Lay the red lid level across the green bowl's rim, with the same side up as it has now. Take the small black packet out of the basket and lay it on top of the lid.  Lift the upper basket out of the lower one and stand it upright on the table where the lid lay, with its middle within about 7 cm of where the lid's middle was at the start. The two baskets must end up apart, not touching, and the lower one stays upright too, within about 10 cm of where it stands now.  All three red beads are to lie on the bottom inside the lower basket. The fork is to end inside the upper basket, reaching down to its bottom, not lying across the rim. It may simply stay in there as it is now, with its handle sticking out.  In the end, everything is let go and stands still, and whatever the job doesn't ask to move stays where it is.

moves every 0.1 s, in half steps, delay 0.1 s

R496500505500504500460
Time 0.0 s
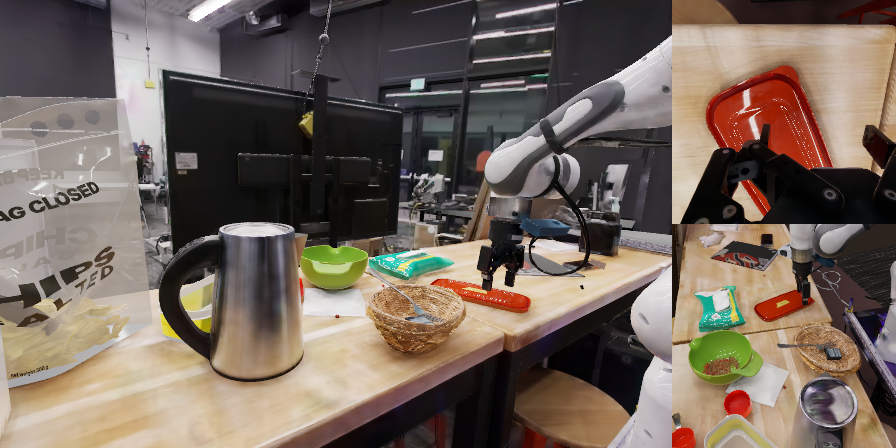C509 R595570441496600494416493446089e626459337

R492498509500510500460
R478496526501522498460
R465492542503534499460
R453490558503546499460
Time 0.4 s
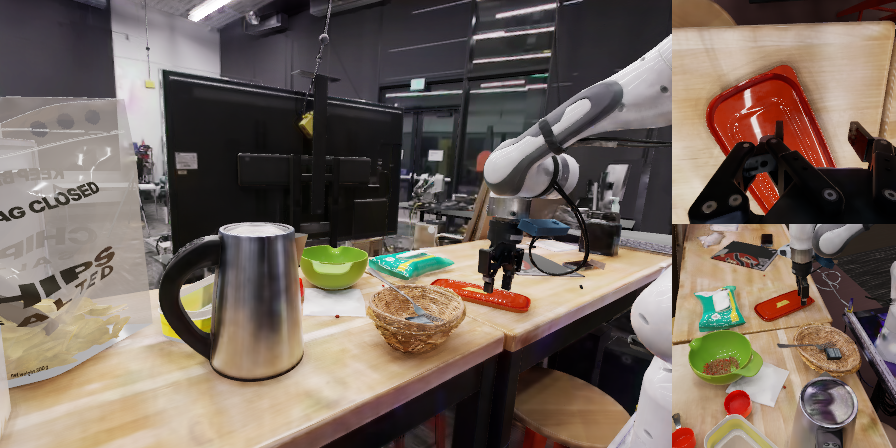C509 R593570442496600495412494453057e625458338

R446492566503552499460
R445494572501556498460
R444494574501556498463
R444496576501558498473
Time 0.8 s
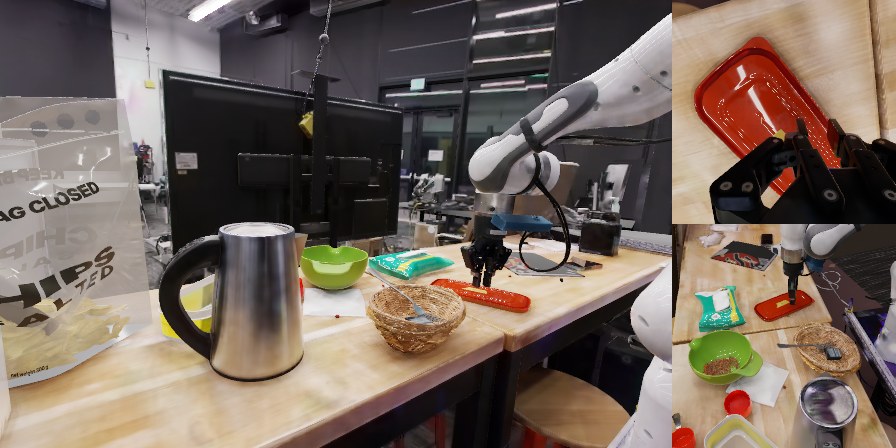C509 R586569450496600498403495476017e621458345

R444498576501558498483
R444500576501558498493
R444500576501558498500
R445502577499558497500
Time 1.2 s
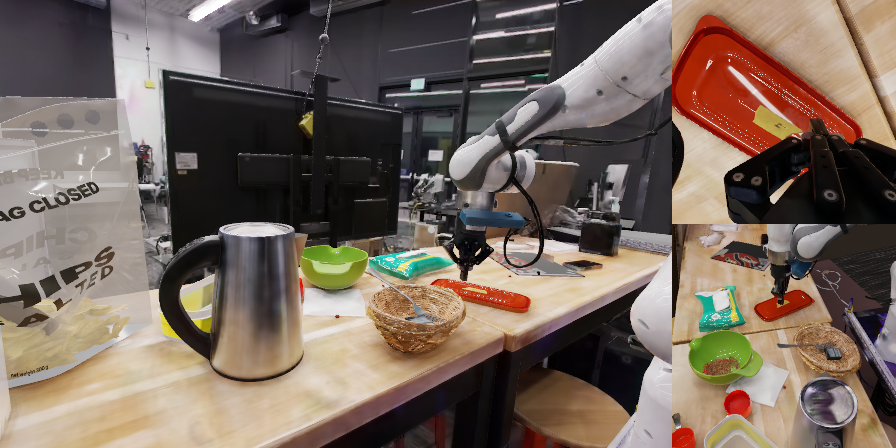C509 R578568459497600500400497504000e615458353

R445504577499558497500
R447508573499556497500
R450508566499552497500
R457508555498544499500
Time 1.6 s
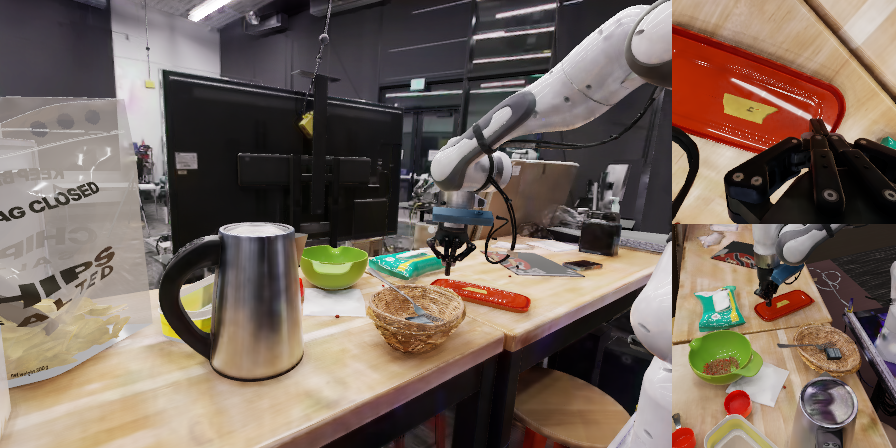C509 R571569469499600501405498531000e610459362

R464504548498536499500
R470502539498530499500
R474500530498526499500
R477500523496522498500
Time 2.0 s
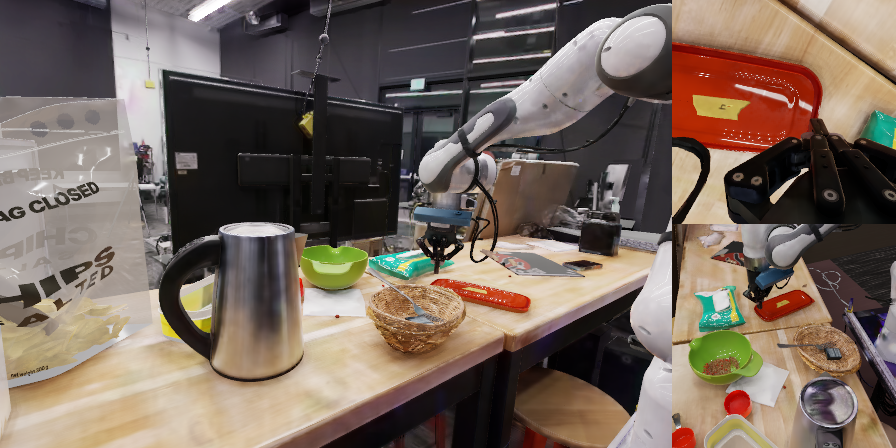C509 R567570475499600502411498545000e606461368

R479500519496520500500
R483498514496516500500
R482498512496514500500
R481498509496514500500
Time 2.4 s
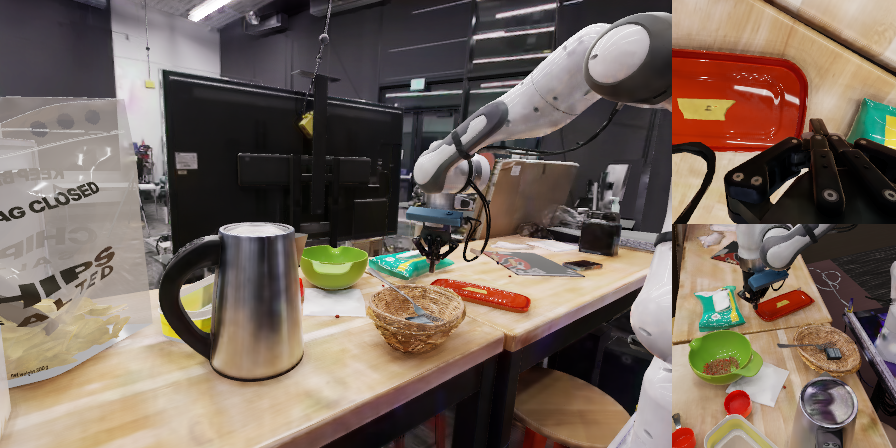C509 R566570478500600503414498552000e605462371

R482498507496512500500
R486498503494510499500
R489498500494508499500
R490498498496506500500
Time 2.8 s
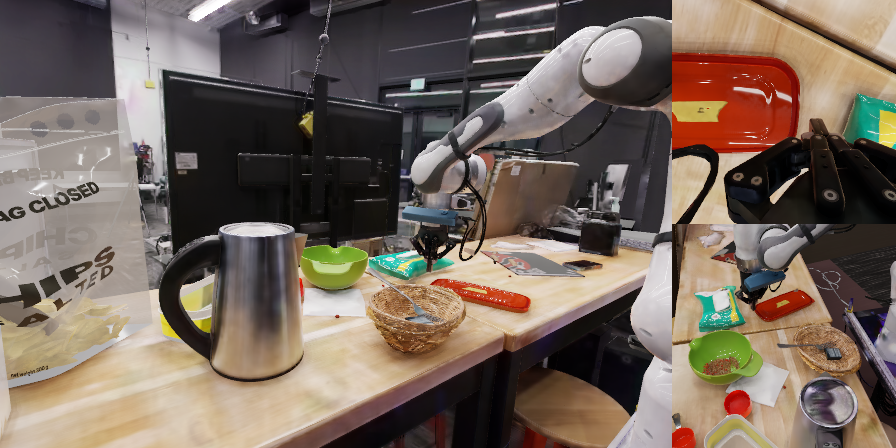C509 R564570479500600503416499555000e604462372

R490498498496504500500
R491498496
R493498497
R496498498
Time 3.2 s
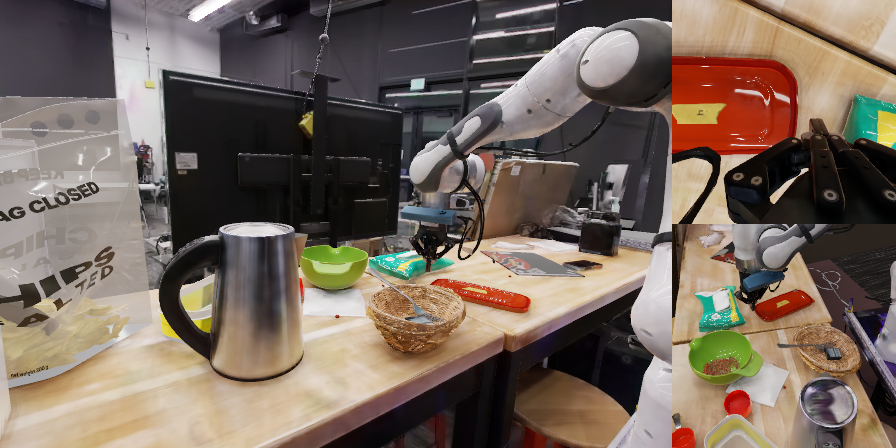C509 R564570479500600501417499556000e603462372

hold
hold
hold
hold
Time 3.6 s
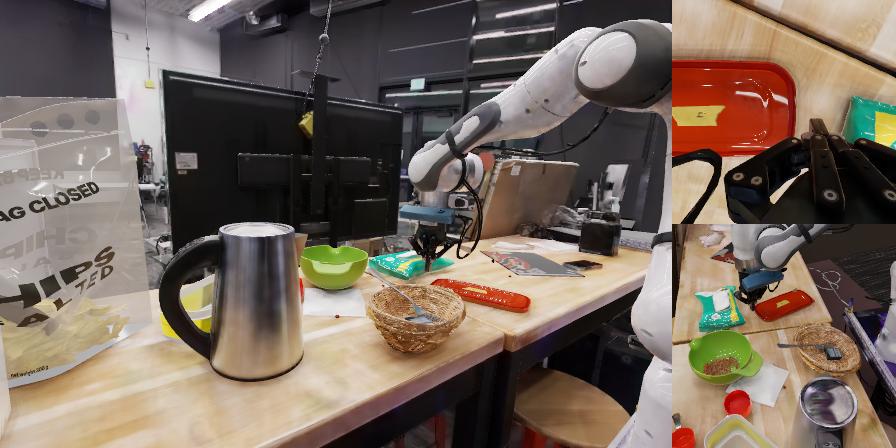C509 R563570479500600500417500556000e603463373

hold
R499510497
R498520495500498500500
R496534494
R494544493502496501500
R496546494
R497542497
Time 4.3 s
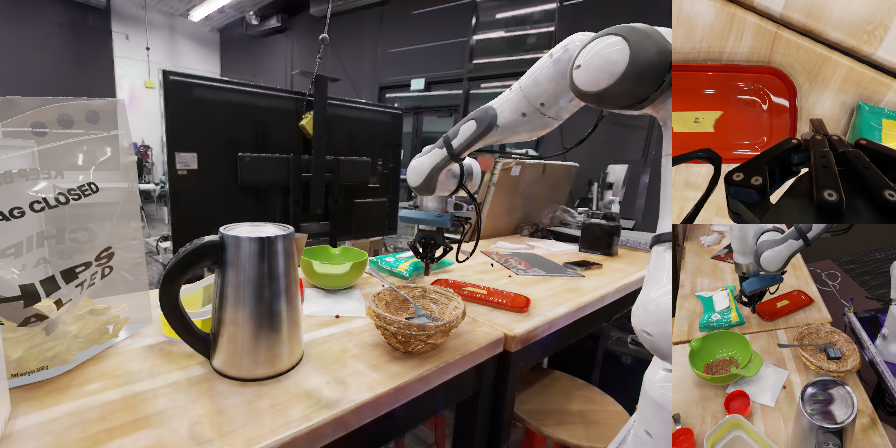C509 R563574478501600499417501556000e602463375

R499530497
R500516500506496502500
R509508493506496502500
R516506487506496502500
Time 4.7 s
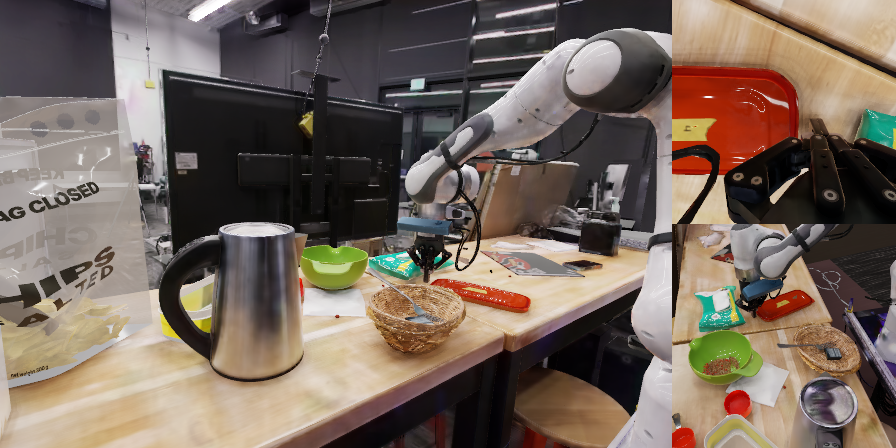C509 R563577478501600498417502556000e601464376

R531504478506496502500
R545502471506496502500
R560498461506496502500
R572494453506494502500
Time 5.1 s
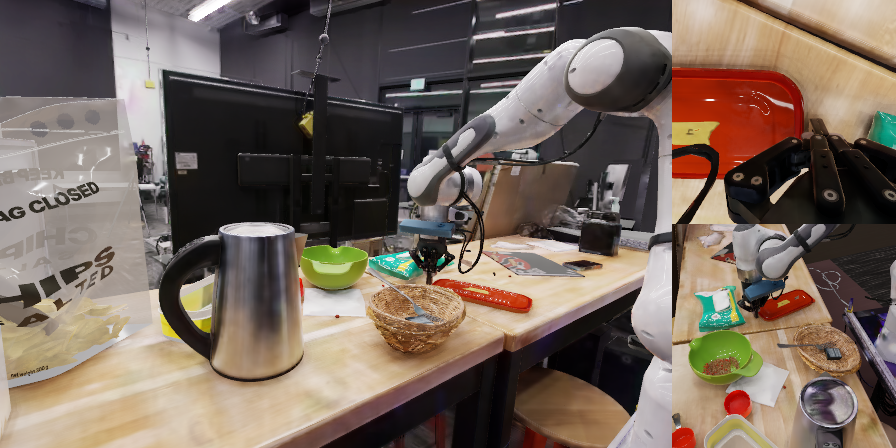C509 R566579476501600498418502557000e603463374

R582494446507494503500
R585494443507494503500
R586494441508494501500
R584494440508492501500
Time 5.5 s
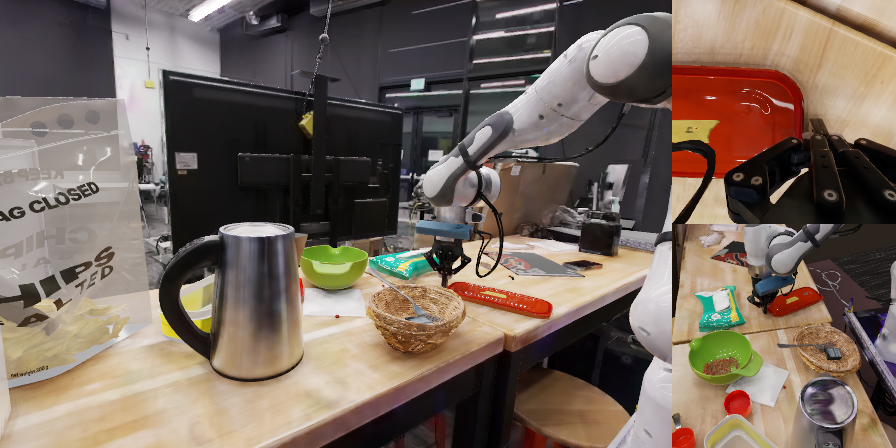C509 R576579470500600497418502558000e607461368

R573494446508492501500
R563496453508492501500
R545496467509492499500
R531498478509492499500
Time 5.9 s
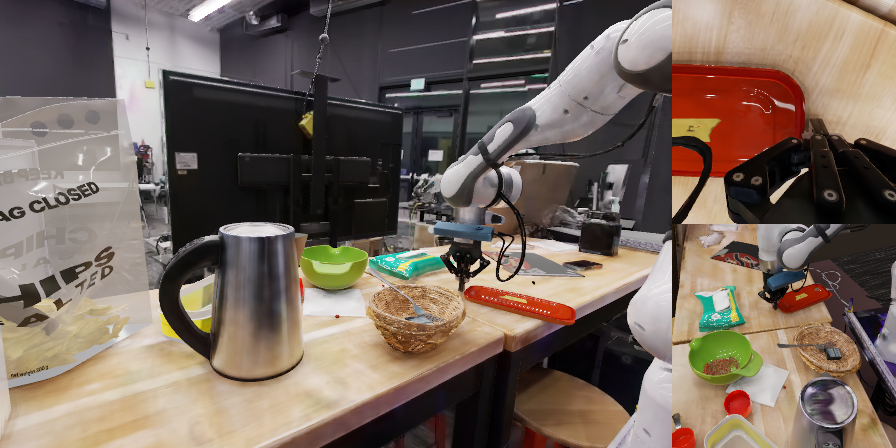C509 R584578464500600497418502558000e611459363

R519490486509492499500
R517482492509492499500
R514460493509492499500
R513442495507492499500
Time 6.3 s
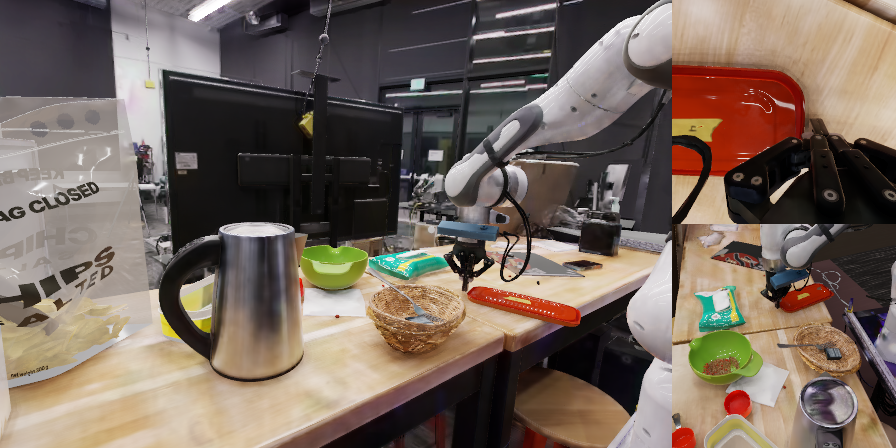C509 R584576463499600498418500558000e612459360

R514442493505492498500
R514446493505492498500
R514464493503492497500
R514478493503492497500
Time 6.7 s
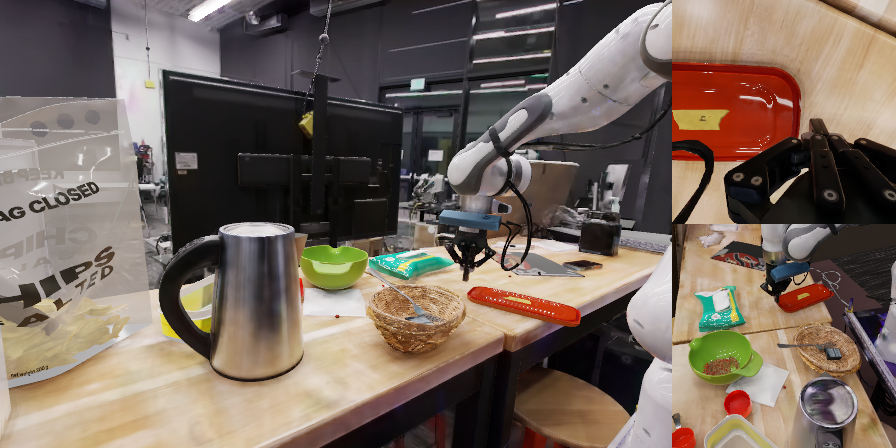C509 R584569463498600500418499557000e614458357

R514488493502492494500
R514492493502492494500
R513494495502492496500
R513492495503494497500
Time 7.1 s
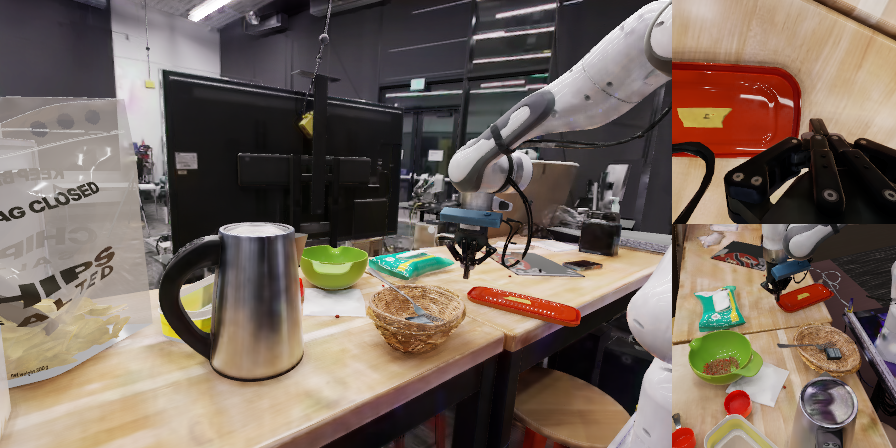C509 R585569463499600499418499557000e614458356

R510494496503494497500
R509494495
R508498492
R505502493
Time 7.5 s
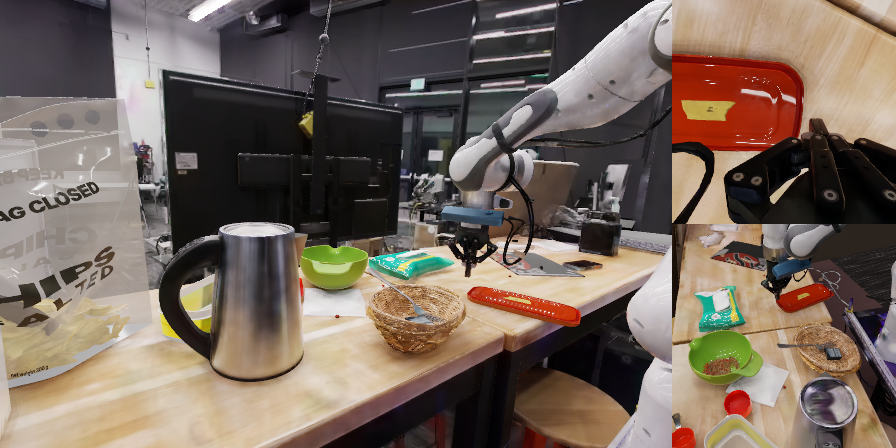C509 R586567463500600501416500555000e615458355

R503504493
R502504496
hold
hold
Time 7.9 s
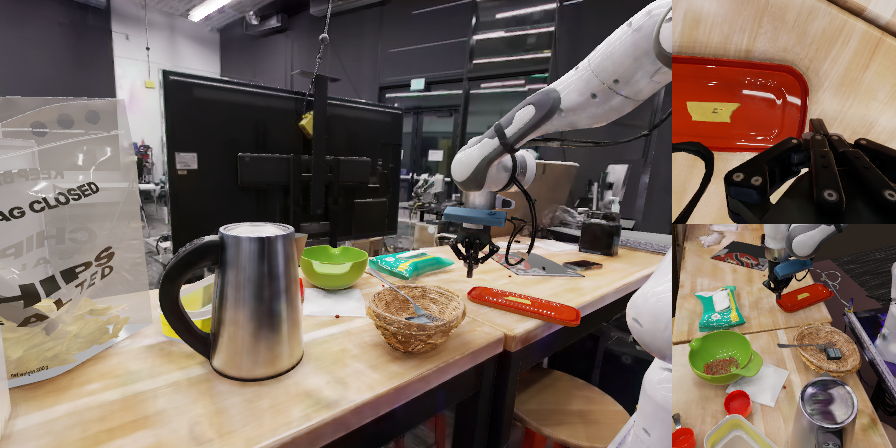C509 R586568462500600500416500554000e615458354

R498502504
R498502504
R498502504
R498500506
R498500506
R498502504
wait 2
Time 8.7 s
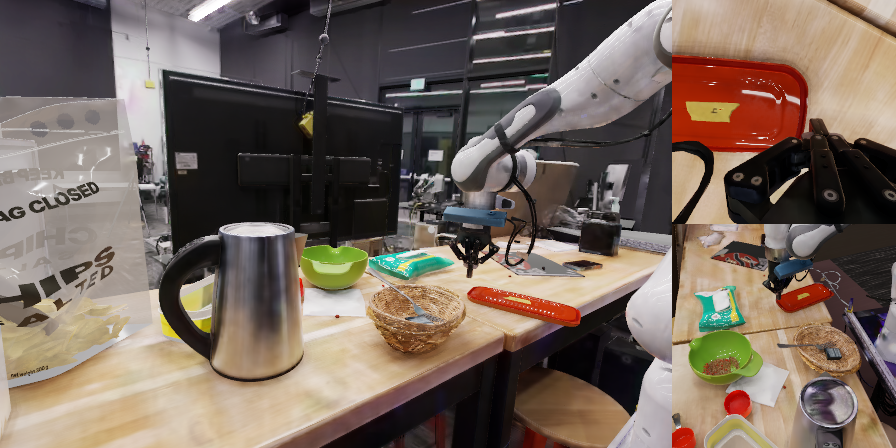C509 R586568462500600501416500554000e615458354

hold
hold
R505500498501500503500
R511498494503498508500
R529496482510496517500
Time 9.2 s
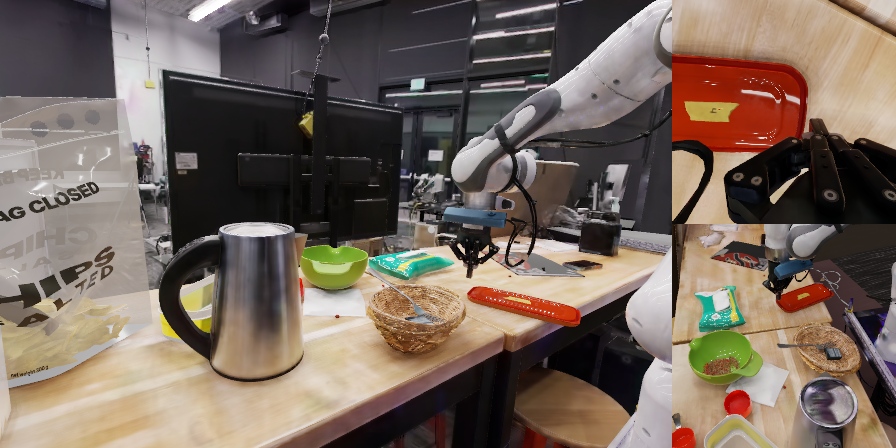C509 R587568463500600502416499554000e616458352

R544492469514492528500
R559486453520490539500
R566482441524488545500
R565480434524486550540
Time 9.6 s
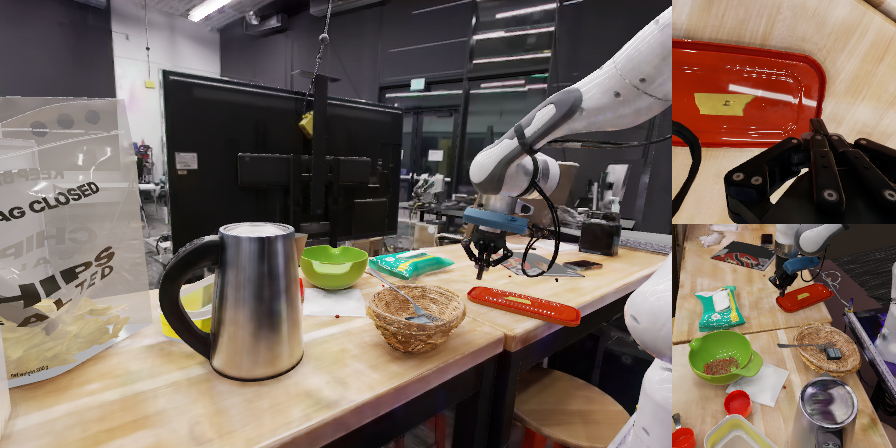C509 R596568460486599510415483550000e622458344

R560482430526486550540
R554482434526484552540
R551484437526484552533
R546484443525484554524
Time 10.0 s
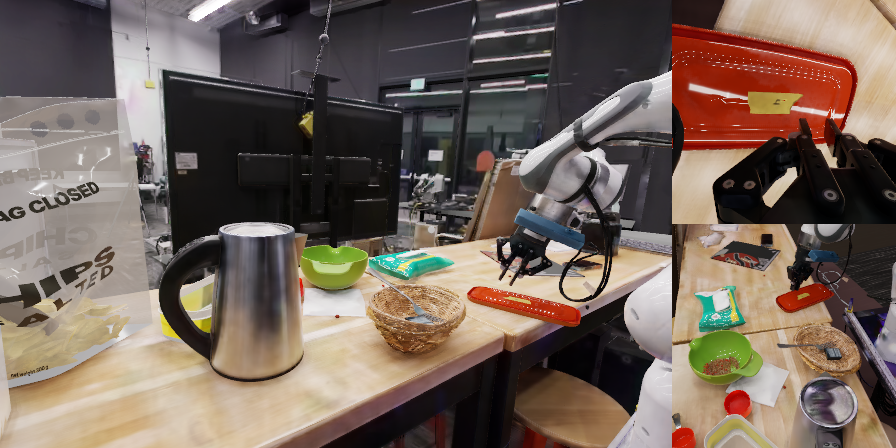C509 R608567451464591519418459541031e633462330

R542484446525484554514
R540482447524484556505
R537480448521482557500
R537476453521482559500
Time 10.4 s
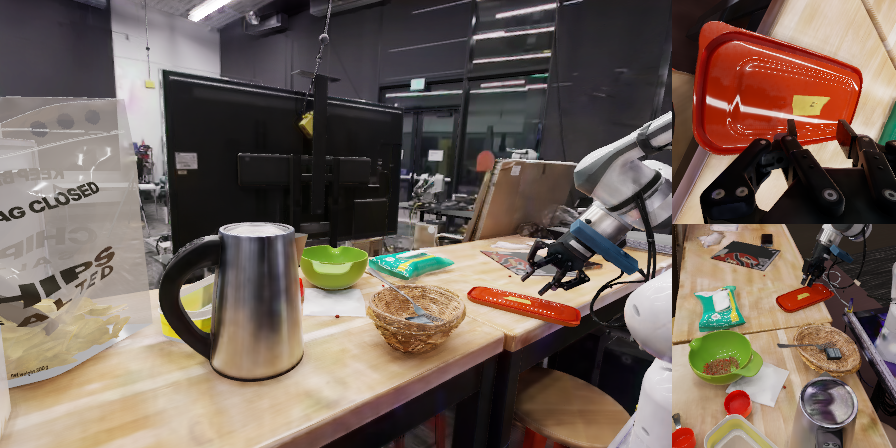C509 R619568443443578525428437530045e643468319

R540474458521482559500
R544472462521484559500
R553470468519484558500
R561470469517484557500
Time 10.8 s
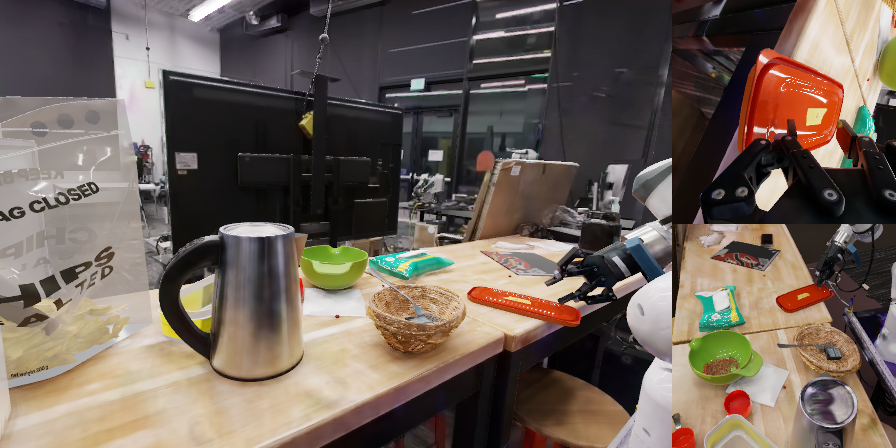C509 R626568434422557526446418518045e653475313

R566472472517484557500
R570472473515484556500
R575474473513484556500
R569488477511484555500
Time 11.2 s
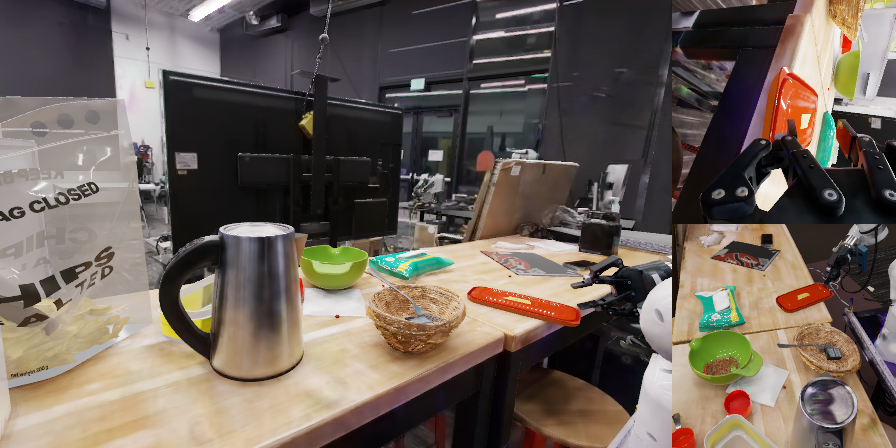C509 R635566428408532523469405508045e664482314

R565506480510484552500
R545526491508486543500
R530534500507490534500
R520534504505492524500
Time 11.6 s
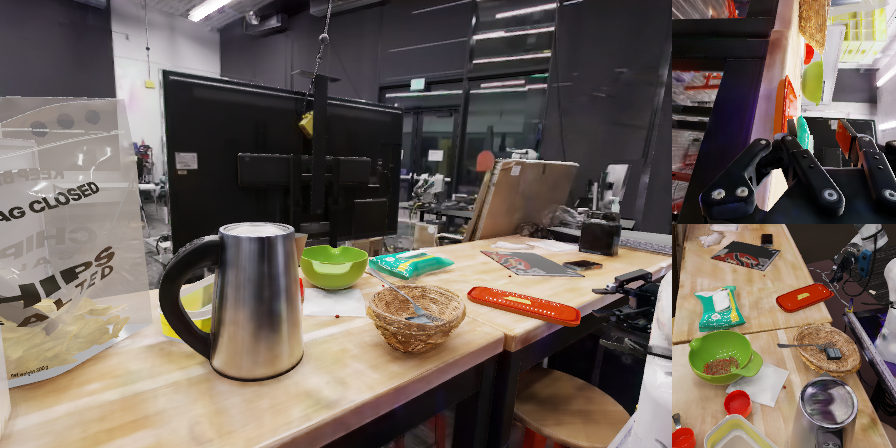C509 R640570425403511520489401503045e675493317

R518528503505492519500
R521524502503492514500
R523518503502494512500
R521516502501494509500
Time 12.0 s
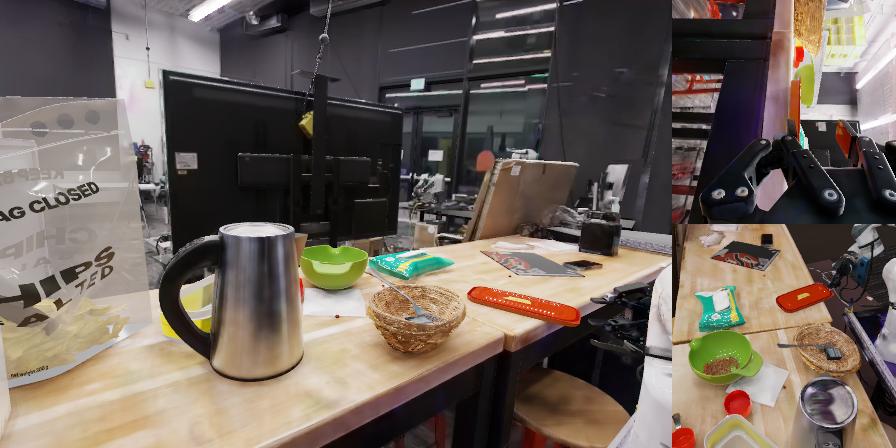C509 R640574425402504518496400501045e681500319

R521518502501494507500
R520520500501494507500
R520520500501496507500
R520516500501496507500
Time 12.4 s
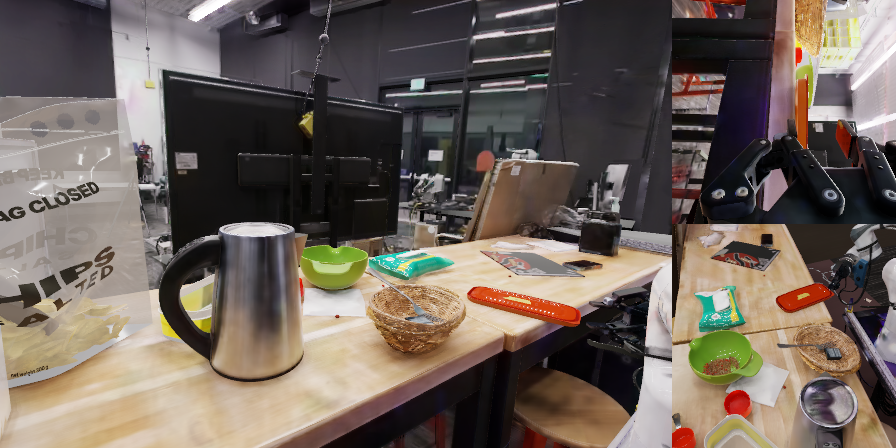C509 R639576426402502517498400500045e683504320

R520512500499496506500
R520508500
R520506498
R520506498
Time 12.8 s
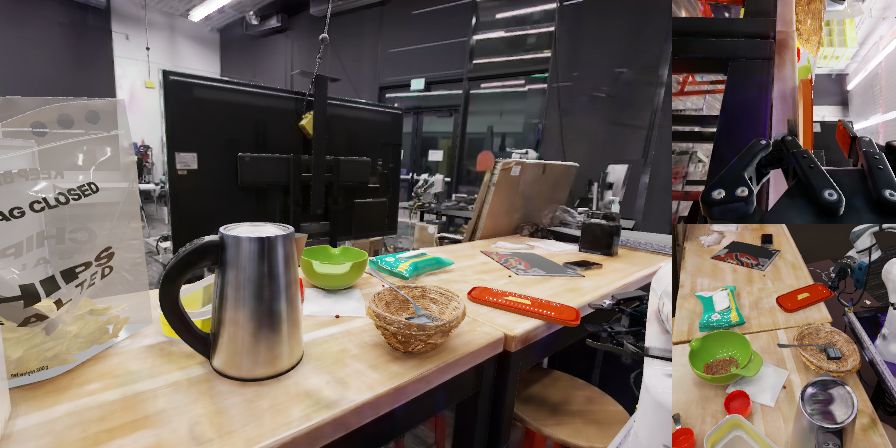C509 R639577426402500517500400500045e685506320

R520506498
R520504500
R513502501
R506500501
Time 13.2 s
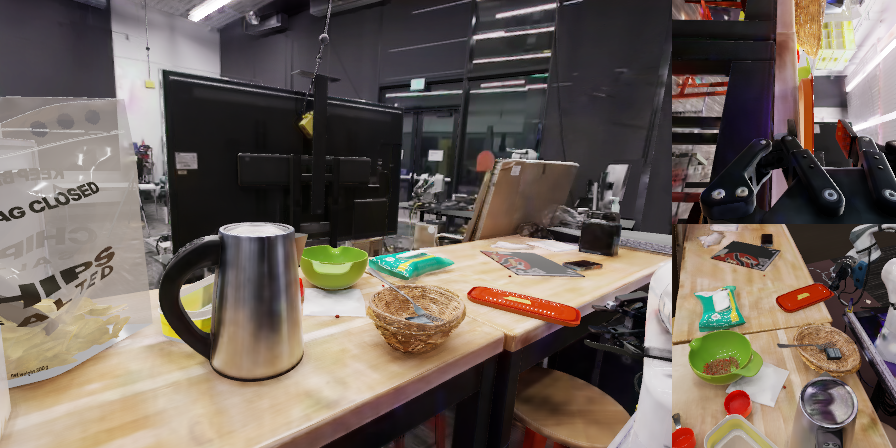C509 R642578426401499516501400500045e685506321

hold
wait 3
R487500501
R472500503
R454500506
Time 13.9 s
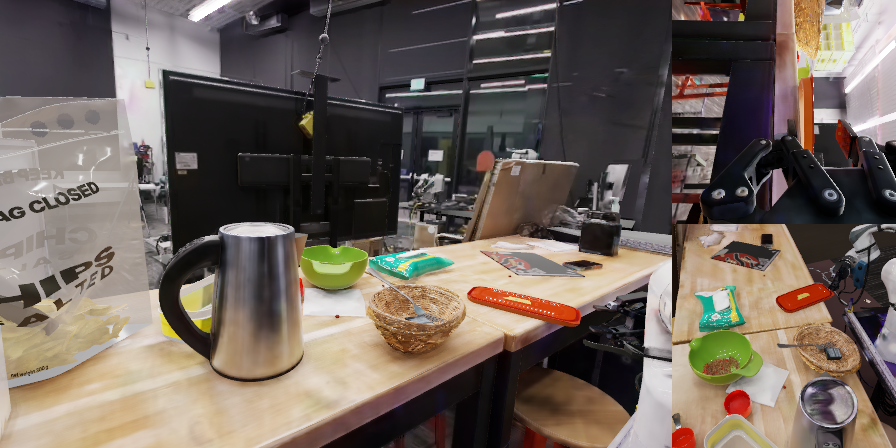C509 R642578426401499515501400500045e686507322

R439500511
R435500516
R438500517
R456498516502506496500
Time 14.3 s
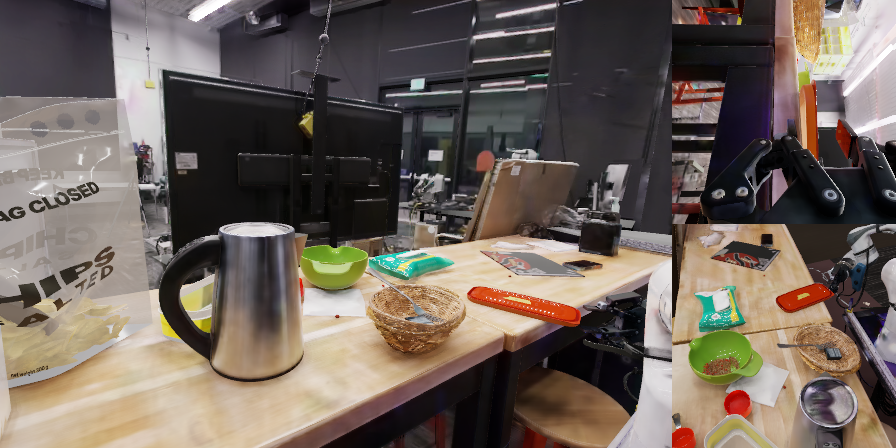C509 R634578426401498513502400500045e686507322

R472498514501506498500
R484498513501508498460
R488498512501508498460
R490498513501508498460
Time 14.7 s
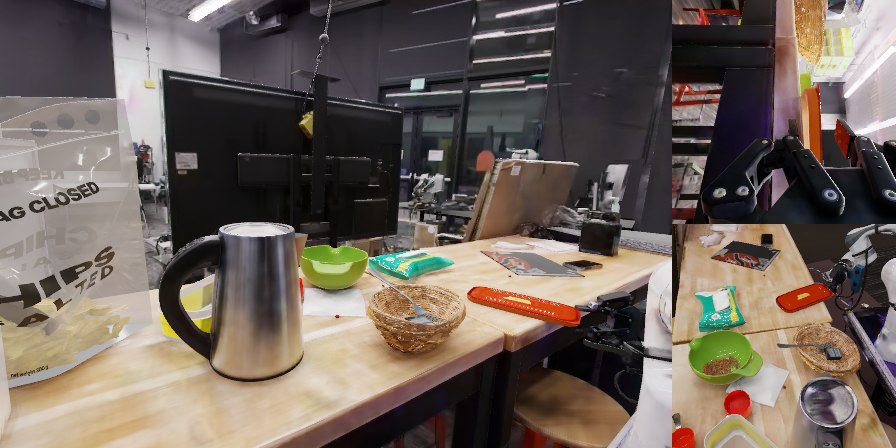C509 R632578426401499512501400500032e686507322

R491498511501508498468
R492496508501506498478
R495496502500504500488
R498500499501504498489
